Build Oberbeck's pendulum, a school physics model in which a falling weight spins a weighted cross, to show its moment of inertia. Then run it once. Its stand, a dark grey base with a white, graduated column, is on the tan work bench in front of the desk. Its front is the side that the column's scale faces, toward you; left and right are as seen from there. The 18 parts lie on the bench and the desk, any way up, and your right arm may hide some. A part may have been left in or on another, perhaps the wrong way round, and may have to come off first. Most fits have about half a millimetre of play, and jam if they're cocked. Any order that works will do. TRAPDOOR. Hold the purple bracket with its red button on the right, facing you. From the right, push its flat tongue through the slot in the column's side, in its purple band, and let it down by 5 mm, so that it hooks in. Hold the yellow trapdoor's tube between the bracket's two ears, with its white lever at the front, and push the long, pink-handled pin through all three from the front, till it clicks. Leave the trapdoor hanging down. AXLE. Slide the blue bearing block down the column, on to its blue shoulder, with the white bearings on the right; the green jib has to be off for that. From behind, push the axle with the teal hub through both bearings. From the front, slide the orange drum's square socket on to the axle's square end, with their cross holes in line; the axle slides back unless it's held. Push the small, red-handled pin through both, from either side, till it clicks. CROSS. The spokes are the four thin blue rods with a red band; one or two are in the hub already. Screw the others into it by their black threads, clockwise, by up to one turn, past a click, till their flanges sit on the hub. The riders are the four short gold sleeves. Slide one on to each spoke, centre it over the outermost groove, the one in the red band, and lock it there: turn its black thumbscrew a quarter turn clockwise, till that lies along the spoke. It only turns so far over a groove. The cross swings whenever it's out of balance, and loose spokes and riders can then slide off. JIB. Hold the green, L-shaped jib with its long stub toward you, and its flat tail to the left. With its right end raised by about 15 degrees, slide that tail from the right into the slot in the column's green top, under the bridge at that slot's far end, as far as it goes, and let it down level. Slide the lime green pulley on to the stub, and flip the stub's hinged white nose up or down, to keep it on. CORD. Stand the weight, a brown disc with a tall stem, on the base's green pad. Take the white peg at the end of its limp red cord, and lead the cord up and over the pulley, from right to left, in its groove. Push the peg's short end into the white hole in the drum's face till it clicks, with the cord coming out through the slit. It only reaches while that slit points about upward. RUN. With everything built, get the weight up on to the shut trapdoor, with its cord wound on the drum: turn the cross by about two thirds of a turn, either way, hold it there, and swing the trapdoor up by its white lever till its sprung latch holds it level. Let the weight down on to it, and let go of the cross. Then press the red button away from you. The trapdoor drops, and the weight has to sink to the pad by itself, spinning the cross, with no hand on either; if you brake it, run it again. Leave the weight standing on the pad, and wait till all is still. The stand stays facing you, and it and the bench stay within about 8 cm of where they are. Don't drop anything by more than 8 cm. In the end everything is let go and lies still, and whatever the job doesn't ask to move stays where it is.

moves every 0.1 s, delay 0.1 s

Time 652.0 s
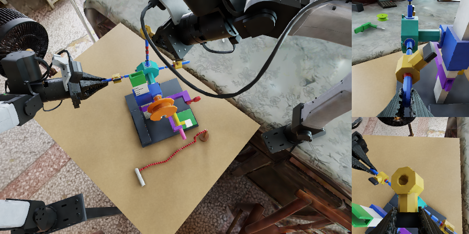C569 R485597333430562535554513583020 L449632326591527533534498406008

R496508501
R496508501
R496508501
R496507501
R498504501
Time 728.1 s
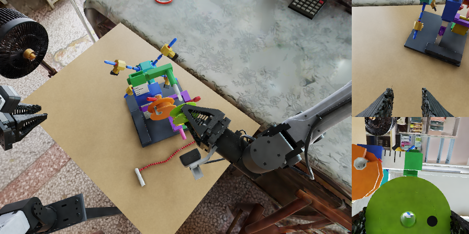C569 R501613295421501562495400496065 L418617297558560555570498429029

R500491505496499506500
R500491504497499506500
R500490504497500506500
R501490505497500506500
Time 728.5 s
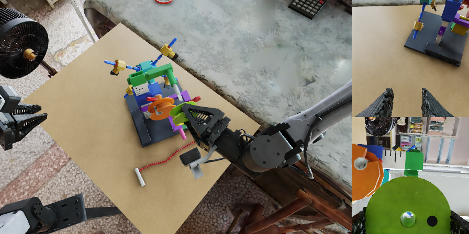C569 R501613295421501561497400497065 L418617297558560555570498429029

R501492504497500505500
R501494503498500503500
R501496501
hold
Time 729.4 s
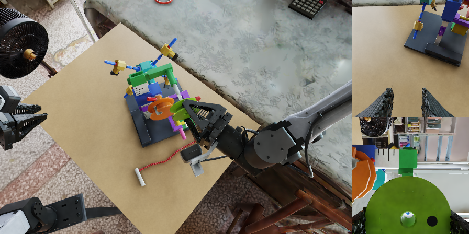C569 R501610296421499561501400500065 L418617297558560555570498429029

R499502506499500499500
R499502506
R499503504
R499505501
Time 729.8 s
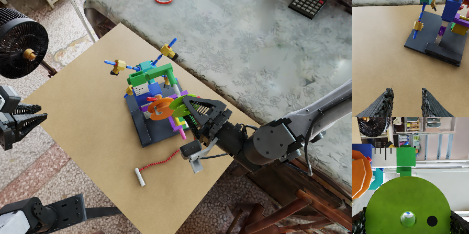C569 R501609298421499562503400502065 L418617297558560555570498429029

R499507499501500496500
R500506499501500496500
R500506500502500497500
R500504500502500497500
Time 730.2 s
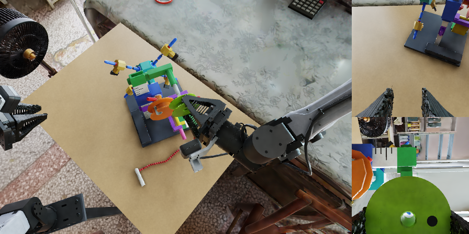C569 R501610298421499562502400502065 L418617297558560555570498429029

R500504500502500497500
R500503500
R500503500
hold
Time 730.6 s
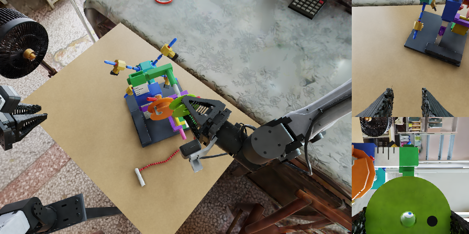C569 R501611298421500562501400501065 L418617297558560555570498429029

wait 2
R499501502
R498501504
R498501504
R498501503
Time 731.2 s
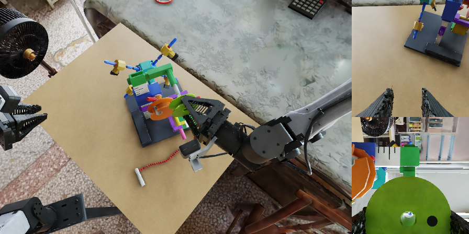C569 R500611299421500562500400501065 L418617297558560555570498429029

hold
hold
hold
hold
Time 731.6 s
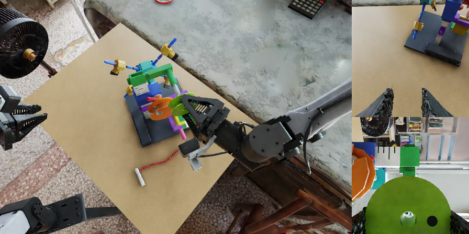C569 R500611299421500561500400501065 L418617297558560555570498429029

R499502501499500500500
R499502501498499500500
R498501503
R497498505497499502500
R498496505497499503500
R497496505497499503500
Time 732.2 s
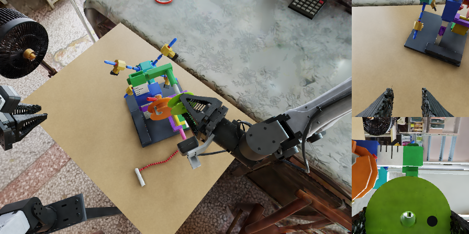C569 R499612301421502561498400500065 L418617297558560555570498429029

R497496506498499503500
R498496504498499503500
R499497503498500502500
R500497502
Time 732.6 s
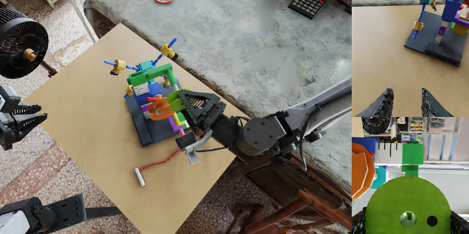C569 R499612303421502562498400501065 L418617297558560555570498429029

R500498500
R500498499
R501498498
R501498498
R501498498
R501498499
R501498499
R501498499
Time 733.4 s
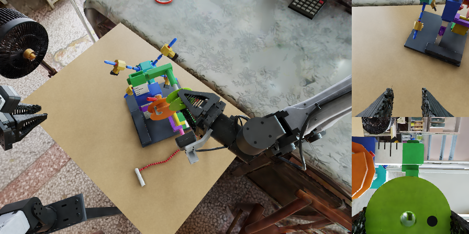C569 R499612303421502562498400501065 L418617297558560555570498429029

R501498500
R501498500
hold
R501498500
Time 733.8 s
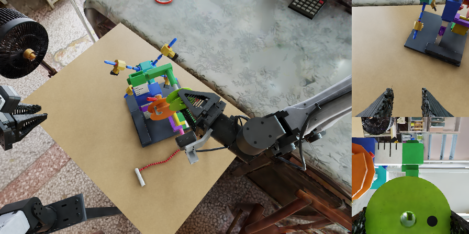C569 R499612303421502562499400502065 L418617297558560555570498429029

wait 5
R499499501500499500500
R498498503500498500500
R498499503
R498500501
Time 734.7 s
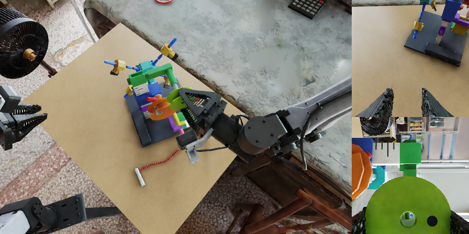C569 R499611303421501561501400503065 L418617297558560555570498429029

R498502501
R498503502
R498503502
R498503502
R499502501
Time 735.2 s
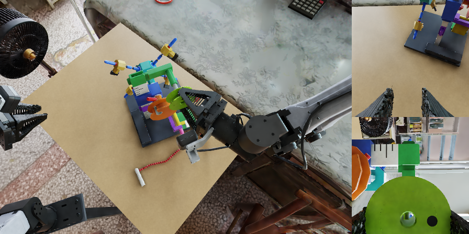C569 R499611303421501561501400503065 L418617297558560555570498429029

R499502500
hold
hold
hold
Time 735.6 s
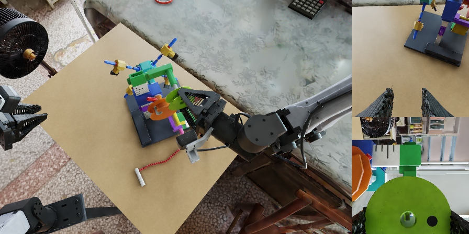C569 R498611303420501560500400503065 L418617297558560555570498429029

R500500502
R499500503500502501500
R498500504
R497500504
R496500505
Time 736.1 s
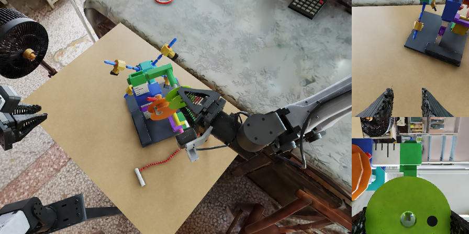C569 R498611304421502561500400503065 L418617297558560555570498429029

R494500506
R493500505
R492500505
R492500505
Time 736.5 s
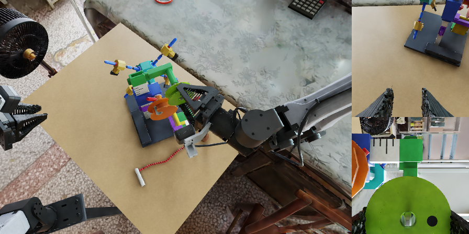C569 R498611306421502561500400503065 L418617297558560555570498429029

R492500505
R493499506
R495499507500502502500
R496499508500503502500
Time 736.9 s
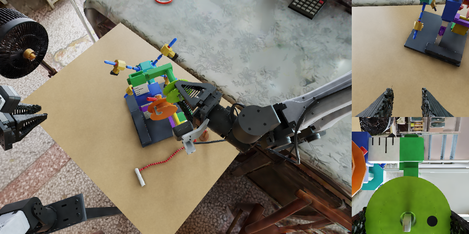C569 R497611309421502561500400503065 L418617297558560555570498429029

R496499508500504501500
R498499509500505501500
R500500510500506501500
R500500510500506501500
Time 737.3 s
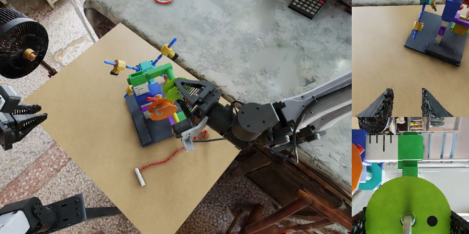C569 R497611310421501562501400503065 L418617297558560555570498429029

R501500511500507501500
R502500513500507501500
R503500514501508500500
R504500516501509500500
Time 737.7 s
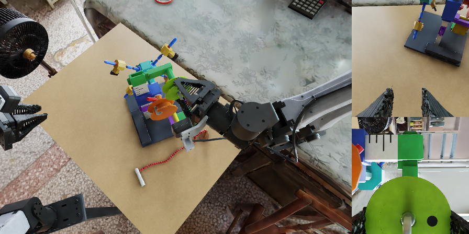C569 R496611310421501562501400503065 L418617297558560555570498429029

R505500517501509500500
R507500518501510500500
R507500517501510500500
R500500500500500500500
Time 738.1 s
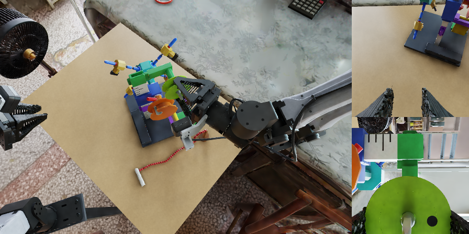C569 R496611310421501561501400503065 L418617297558560555570498429029

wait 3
R502501503500502500514
R503502504500503499514
R504502503500503499509
R505502500500503499500
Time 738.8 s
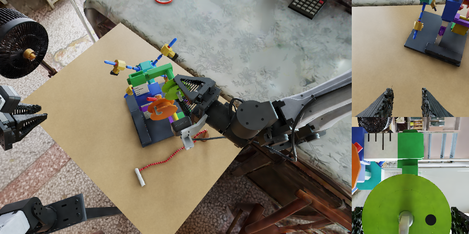C569 R496611311421502562500400503078 L418617297558560555570498429029

R509501498500504500500
R513501496500504500500
R519501492500505500500
R522500488500504500500
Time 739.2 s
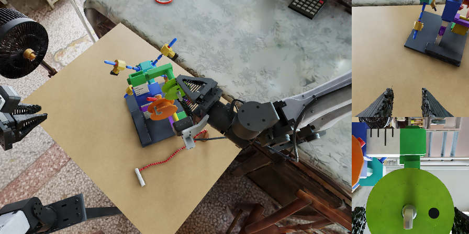C569 R499612310422502563500400503078 L418617297558560555570498429029

R522495480498502502495
R520492478496500503495
R515492482496500503490
R504492490493500504490
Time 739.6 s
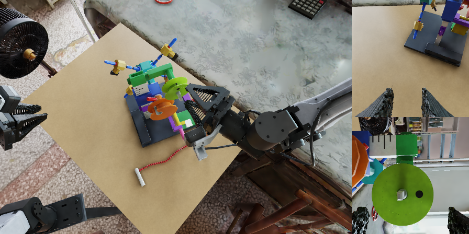C569 R504609303420500560504400506070 L418617297558560555570498429029

R493492494490500506490
R486487497488500508490
R481481500487499511490
R483489501490499508490
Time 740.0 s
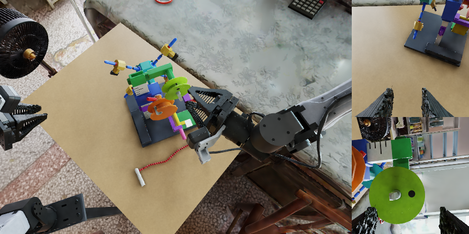C569 R502606303420501560511402515054 L418617297558560555570498429029

R486500500493498504490
R489502498496498502490
R489501498497498502490
R489499498498498502490
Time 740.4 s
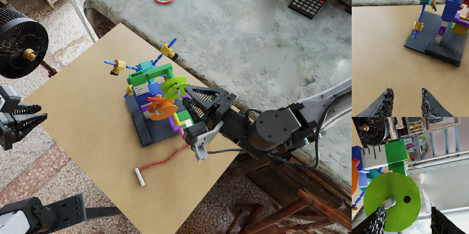C569 R502606303420502560512403519040 L418617297558560555570498429029

R490498498498499502490
R490498499498499502490
R490497499498499503490
R491497500498499502490
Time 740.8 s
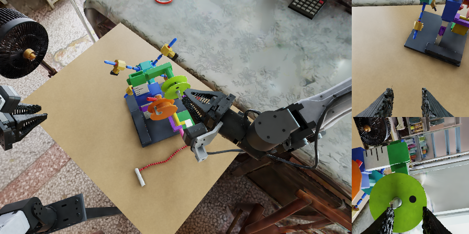C569 R501607303419502559512403520025 L418617297558560555570498429029

R491496500498500502490
R492496500498500503490
R492496501499500502492
R493496501499501502494
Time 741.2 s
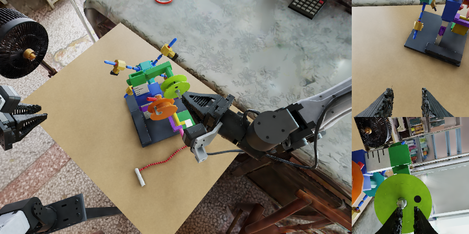C569 R501607302418502558512403520010 L418617297558560555570498429029

R493495501499501502495
R494495501499501502495
R494495501
R495495501
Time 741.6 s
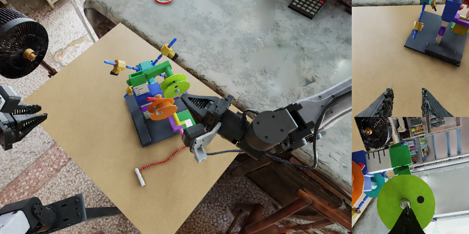C569 R500607302418502558512403520000 L418617297558560555570498429029

R495495501
R495495501
R496495499
R498495497
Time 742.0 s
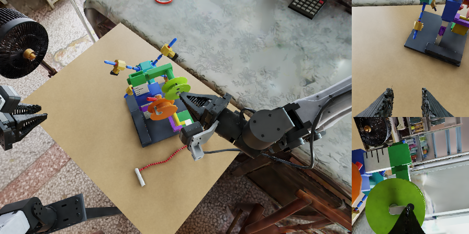C569 R499607303419502559512403520000 L418617297558560555570498429029

R499496497
R499497497
R500499498
R500503498
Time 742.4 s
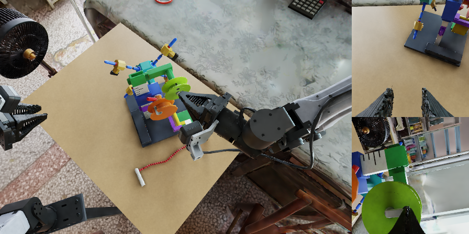C569 R499606303419501559514403521000 L418617297558560555570498429029

R501506499
R501509500
R502512499
R504515499
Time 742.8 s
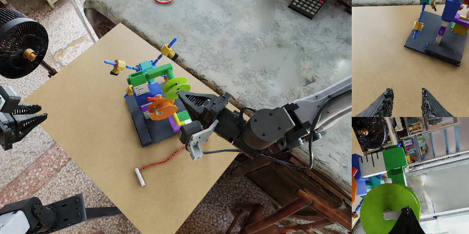C569 R499605303419500559516404522000 L418617297558560555570498429029

R504516499501501498500
R505518498501501497500
R505519497501501497500
R504521499502500496500
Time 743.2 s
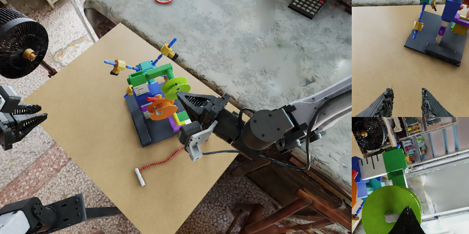C569 R498606303419499559518404523000 L418617297558560555570498429029

R504523501502500496500
R504521503502500496500
R503519503502501497500
R503518504502500497500
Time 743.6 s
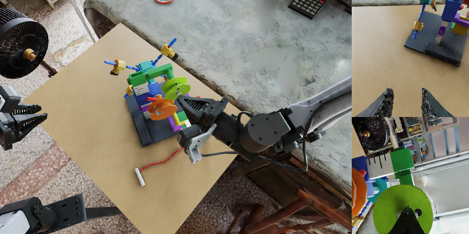C569 R498609302419499559517404523000 L418617297558560555570498429029

R502519504502500496500
R504518507502501496500
R505517509502502496500
R506517510502503496500
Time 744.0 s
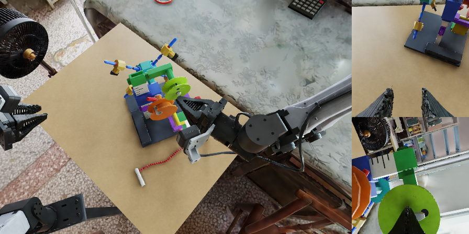C569 R498611303419499559517404523000 L418617297558560555570498429029

R507516511502504495500
R508515512502505495500
R509515512502505495500
R508514512502505495500
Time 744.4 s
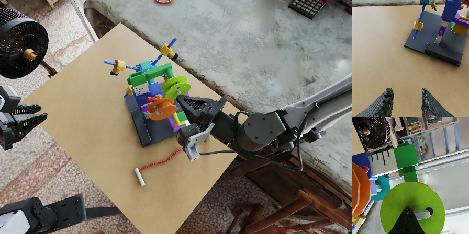C569 R498611304420499560517404522000 L418617297558560555570498429029

R508513514502506496500
R508513515502507496500
R509512517502507496500
R500500500500500500500
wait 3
R503498500
R504496499500502500500
R506494498500503500500
R506494499500503500500
R506493498500503500500
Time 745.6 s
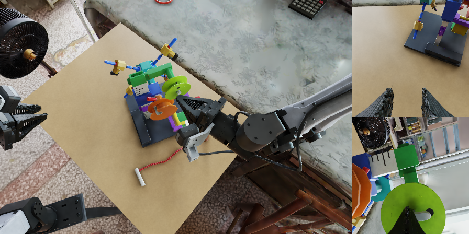C569 R497610303420499560518404523000 L418617297558560555570498429029

R507494497
R507494498
R507493501501501498500
R507493503
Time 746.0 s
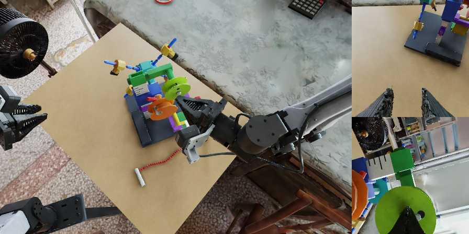C569 R498609302420498560519405523000 L418617297558560555570498429029

R507492503
R504493504
R502495507501500498500
R502497507
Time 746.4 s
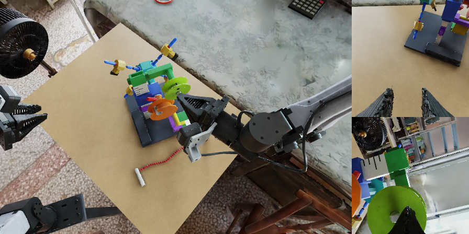C569 R498607303420498560520405523000 L418617297558560555570498429029

R503498509501501498500
R505498509501503498500
R506499509501504497500
R506500510501505497500
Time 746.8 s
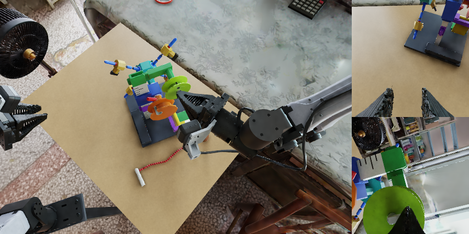C569 R498606304420498560520405523000 L418617297558560555570498429029

R507501512501505497500
R507503514501506497500
R507505515501507497500
R508506517501507497500
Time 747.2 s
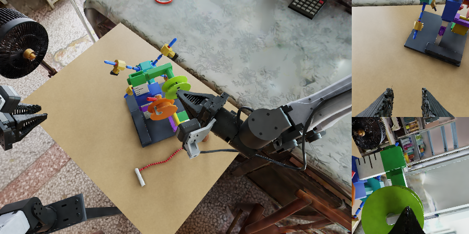C569 R498606304420498560520405523000 L418617297558560555570498429029

R508507519501508497500
R508507518501508497500
R500500500500500500500
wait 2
R501501502
R505502498501503498500 L505506491495502504500
R510504493502505496500 L510512482489505509500
R508507479503502493530 L512517478488506510500
R505510467504499491530 L511517479489507511500
R503511471505499490519 L504515486492504509500
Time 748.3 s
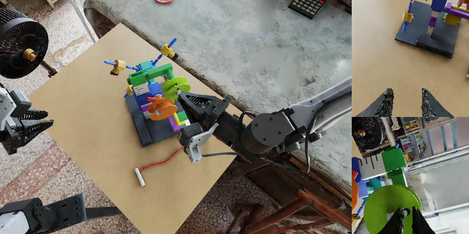C569 R499605298420498559519405523029 L423621292557568546566496425029

R490507479506497488500 L504515487493504509500
R478500486506496486500 L505516487493505509500
R476498488506495487500 L505516488494505508500
R474498492505493487500 L508516487494508510500
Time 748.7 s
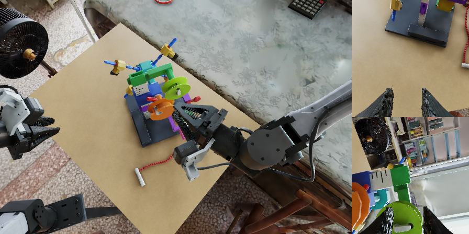C569 R495603292418501557513403522029 L425623289556573541562497421029

R472502499505493485500 L512517485494512513500
R469500504504492484500 L515522483493516517500
R469498505503491484500 L513524484492517519500
R472500508502490483500 L510523488494516520500
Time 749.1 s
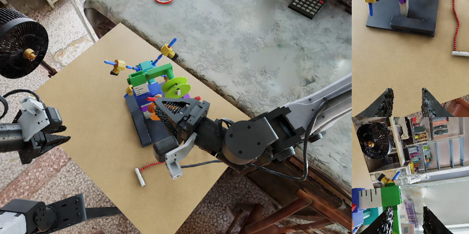C569 R484596294416507553505402521029 L432629284552581526547498412029

R472502511501490481500 L509520490495516521500
R476504514499490481500 L509516492498517521500
R480504515498491482500 L509515493499517521500
R486508514497491482500 L507515494500517521500
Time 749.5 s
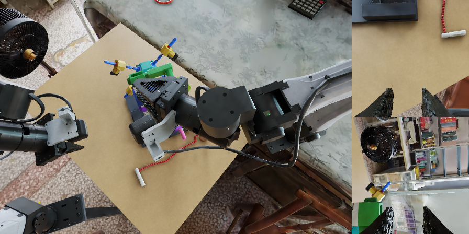C569 R476589301414516548495403522029 L438635280541590512528500404029

R489510513497492483500 L507515494500517521500
R492512513496492483500 L507514495501518521500
R495513513495492483500 L508513494502519520500
R498514514494492483500 L508513494503519520500
